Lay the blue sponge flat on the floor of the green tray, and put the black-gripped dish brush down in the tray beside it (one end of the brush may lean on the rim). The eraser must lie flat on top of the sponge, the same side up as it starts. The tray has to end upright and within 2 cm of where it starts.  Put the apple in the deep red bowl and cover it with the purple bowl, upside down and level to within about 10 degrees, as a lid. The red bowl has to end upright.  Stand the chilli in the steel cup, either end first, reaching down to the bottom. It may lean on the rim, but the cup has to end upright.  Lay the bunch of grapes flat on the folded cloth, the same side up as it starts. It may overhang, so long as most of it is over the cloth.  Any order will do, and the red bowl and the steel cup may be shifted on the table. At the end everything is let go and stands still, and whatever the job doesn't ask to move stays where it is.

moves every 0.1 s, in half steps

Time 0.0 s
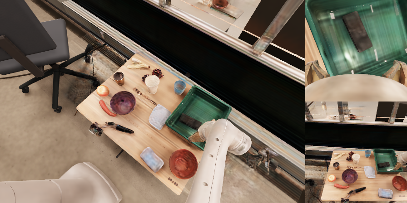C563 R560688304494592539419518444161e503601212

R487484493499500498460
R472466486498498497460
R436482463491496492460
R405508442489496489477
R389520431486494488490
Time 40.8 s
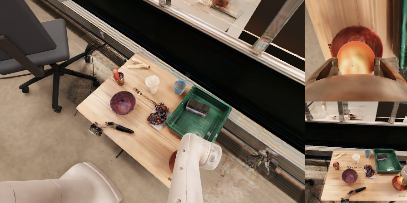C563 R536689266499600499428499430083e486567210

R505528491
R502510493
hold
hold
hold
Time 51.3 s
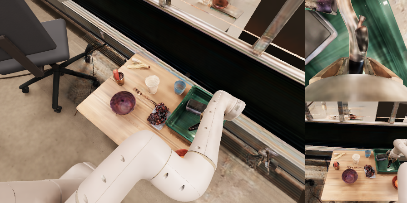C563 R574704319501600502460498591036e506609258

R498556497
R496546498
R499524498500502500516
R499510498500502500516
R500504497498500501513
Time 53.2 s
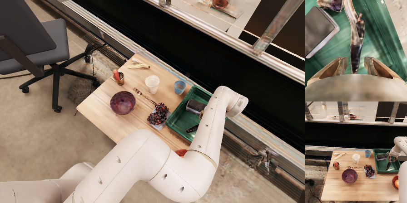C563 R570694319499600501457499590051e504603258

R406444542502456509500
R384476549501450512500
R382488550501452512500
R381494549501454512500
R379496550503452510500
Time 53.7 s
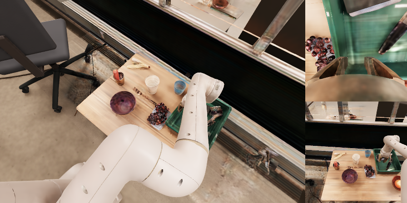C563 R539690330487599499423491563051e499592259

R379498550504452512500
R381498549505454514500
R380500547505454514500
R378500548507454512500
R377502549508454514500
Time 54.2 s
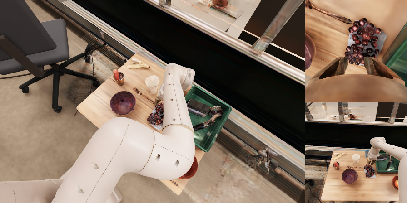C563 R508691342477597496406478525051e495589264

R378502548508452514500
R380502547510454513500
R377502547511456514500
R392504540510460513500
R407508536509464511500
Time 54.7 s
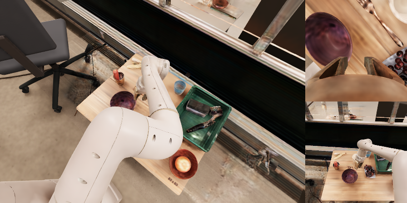C563 R478692352467594493407466484051e492590273

R437520523506478508500
R460532513501490504500
R484522502
R494508502
hold
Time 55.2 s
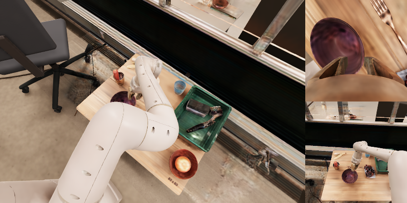C563 R471695355465593491410464476051e491594277

hold
R500522500
R500544500
R499550498
R498546497500498500500
R498538497
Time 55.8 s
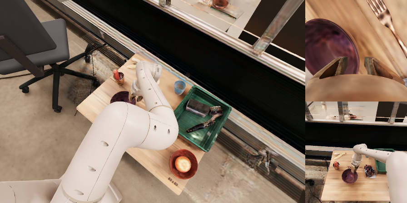C563 R471705355465593492410464476051e492598279

R498532497
R499518498500500500460
R499508498500500500460
R499502498500500500464
R499502498500500500483
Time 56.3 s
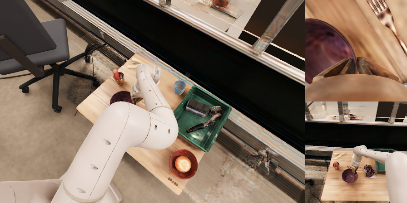C563 R471708355465593492410464476008e492599279

R499500498500500500492
R500498500500500500492
R500498500500500500492
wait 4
R500466500
R502434499
R510408493509494498493
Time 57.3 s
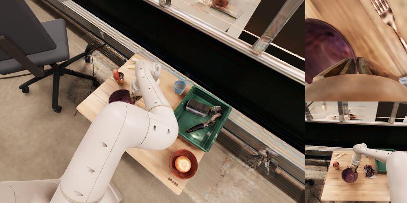C563 R471700354465593492410464474008e492595276

R521400481518486497493
R540410457535466490492
R553426441553450484493
R567432426557446479493
R573434418555448473493
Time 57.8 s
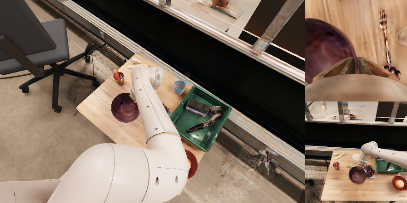C563 R477683344473595514427489433008e492579250

R574438416551450468493
R573440414549450462493
R573446411547452456493
R573450408545454453493
R574458406542460453493
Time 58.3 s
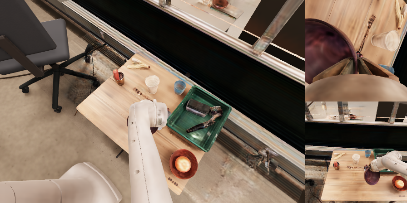C563 R493669322491585551484550415008e483570206

R575464404542466456492
R578474398549482478493
R580480391555496503493
R591494382560504512493
R590500381561504514493
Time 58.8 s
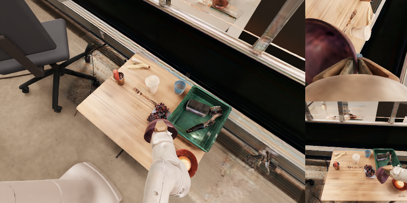C563 R510662300489553584509585448008e475594167

R587510380562502515493
R584510385565500516493
R580518391565502516493
R578522398564500514493
R569530406559502515493
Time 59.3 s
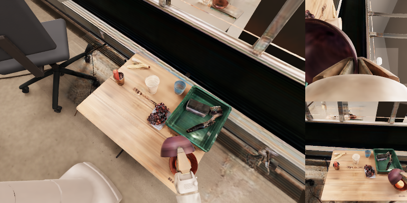C563 R529663274482499598503600501008e469646147

R563534418555504516493
R545532440541502511493
R534528462532502508493
R513512485516500505493
R504508499
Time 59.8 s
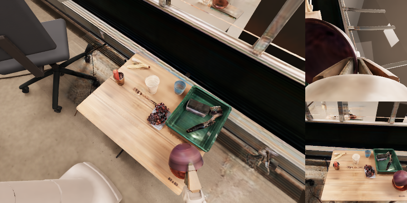C563 R538669262485471595496596528008e467668151

hold
hold
R499508498510502503493
R499518496519506505493
R501528492514504505493
R502528486
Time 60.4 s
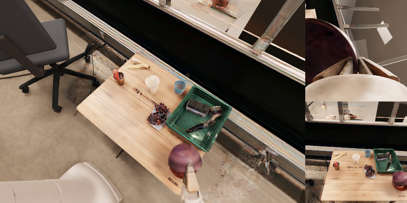C563 R538673261488464592495593536008e465674152

R503520485
R502520483
R504520482
R504522482
R503512490
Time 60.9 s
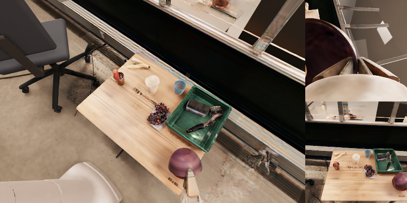C563 R538677257488463592495593536008e464675152

R500504497
hold
hold
R499512496494500499508
R501524492489500499500
R502528483483500498500
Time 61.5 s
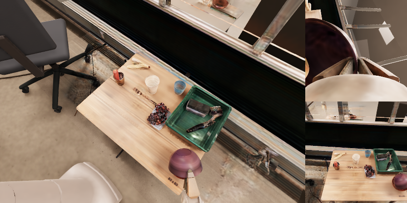C563 R539678256487467593496594533009e464674151

R503532475480500497508
R505536471480502497500
R505536471484502499508
R507540470490502500508
R505542471492502499508
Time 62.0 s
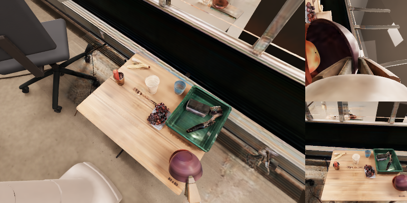C563 R539682251486476596498597524017e464670149

R505546474492502499508
R505548476491502502508
R503548478481502502525
R501550479472502499523
R503532480469500496524
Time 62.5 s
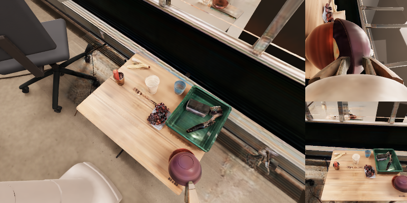C563 R540692245486490599498600510046e464667147

R504522482467500493513
R505522484470500493514
R503520485474500495509
R501512492485502497500
R501500494
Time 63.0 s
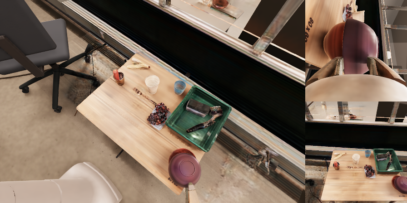C563 R541696242487511598503599489063e464658144

hold
hold
hold
R500506503494500499500
R497512510489500499500
R497510515490500497500
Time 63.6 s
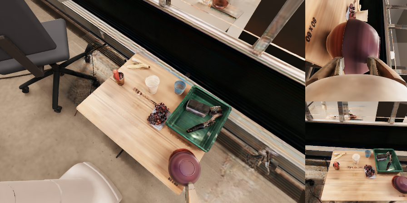C563 R541697243487515598503599485064e464656144

R497508515493498498500
R497508515
R498506517
R496504518
R495504516
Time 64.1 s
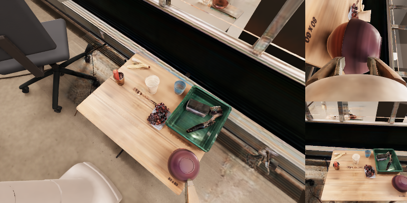C563 R540699246487518597504598482064e465656144

R495504516
R497502515
R497502512
R499502508
R499500506
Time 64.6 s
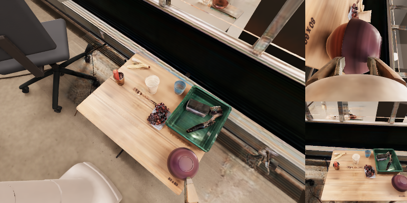C563 R540699247487518597504598482064e465656144

R499500506
R499502506
R499502506
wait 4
R498496501496500501500
R498492504490500500500
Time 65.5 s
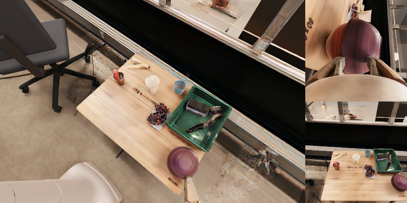C563 R540699248487520597503598480064e466655145

R498488504488500497500
R498488501489500496500
R499492498493500498500
R501494494
R501496494
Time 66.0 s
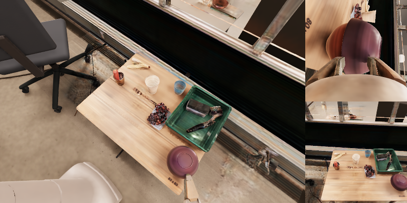C563 R539697250487526596505597474064e466651144

R502496496
R502496496
R502496496
R500498497
hold
hold
hold
hold
R500498500
R500496500
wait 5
R498496501
hold
